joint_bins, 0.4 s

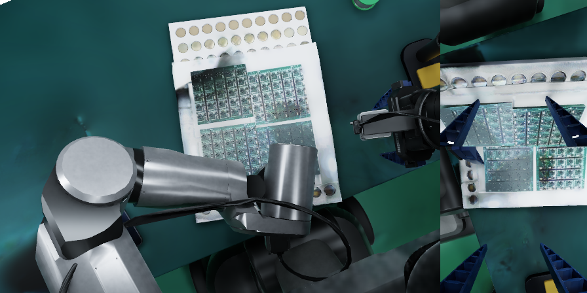R joints -62 -89 85 -146 120 -56 96, 198 -197 124, 5 19 -98, 97 -25 0, 79. L joints -80 28 -101 -119 -123 -70 -14, 187 28 31, 1 0 -100, 25 97 0, 100. Camera 221 106 877, 8 -3 -100, -38 -93 -1

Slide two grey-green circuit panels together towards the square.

128 128 128 128 128 128 128 203 128 129 135 141 137 131 145 254
